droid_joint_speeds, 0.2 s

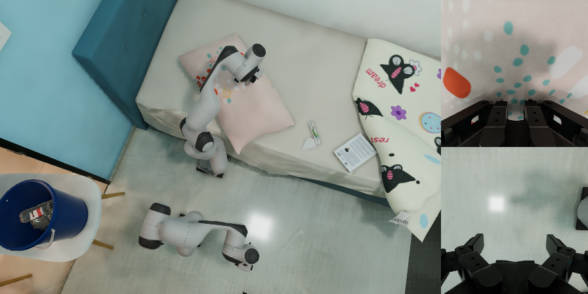R joints 1 -41 0 -154 0 112 45, 325 -244 96, -2 -1 -100, -100 -2 2, 85. L joints 30 -30 30 -95 33 67 36, -1 641 405, -26 8 -96, -23 -97 -2, 12. Camera 151 -154 1742, -9 27 -96, 95 31 0

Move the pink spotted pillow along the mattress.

[0.00, 0.00, 0.00, 0.00, 0.00, 0.00, 0.00, 0.00, -0.06, 0.49, 0.43, 0.53, -0.14, 0.12, 0.51, 1.00]
